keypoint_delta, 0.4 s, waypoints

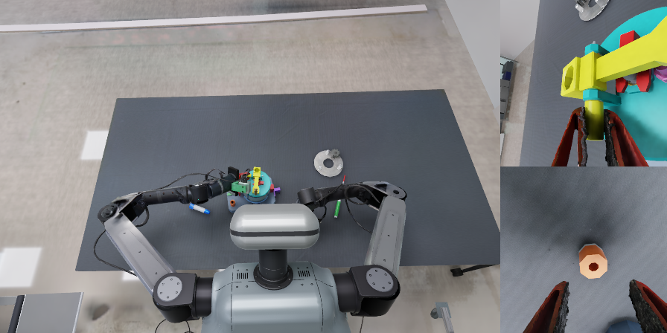R 170 1130 261, -5 100 -3, -86 -6 -50, 39. L -33 1010 403, 70 52 49, -4 71 -71, 12. Camera 1189, -2 92 40, 100 2 0

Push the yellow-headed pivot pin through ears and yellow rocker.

R500500500504501502497500497 L506500488491493522487510505
